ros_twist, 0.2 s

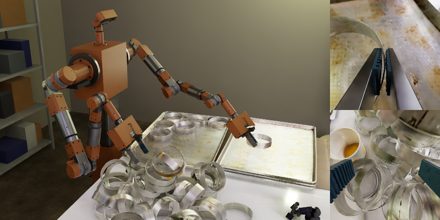R 394 -393 165, 58 1 -82, 0 -100 -1, 88. L 813 53 87, 68 -22 -70, -30 -95 1, 5. Camera 948 -1611 853, -32 88 -34, 94 34 0

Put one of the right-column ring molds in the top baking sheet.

right_twist: {linear: {x: 0.000, y: 0.000, z: 0.000}, angular: {x: 0.00, y: 0.00, z: 0.00}}
right_gripper: {position: 0.088}
left_twist: {linear: {x: 0.001, y: 0.006, z: -0.130}, angular: {x: 0.01, y: 0.04, z: 0.01}}
left_gripper: {position: 0.000}
